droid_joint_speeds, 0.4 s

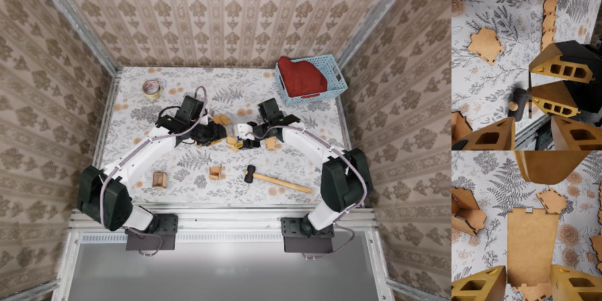R joints 26 107 72 -30 -46 -67, 323 -23 115, -4 77 -64, 98 16 13, 31. L joints -29 96 71 -34 34 -48, 314 35 162, 11 -70 -71, 13 -70 71, 27. Camera 23 21 850, 33 0 -94, 2 -100 1

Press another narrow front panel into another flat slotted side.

[0.00, -0.01, -0.01, 0.01, -0.01, 0.00, 0.78, -0.05, 0.05, -0.04, 0.15, -0.04, -0.07, 0.70]
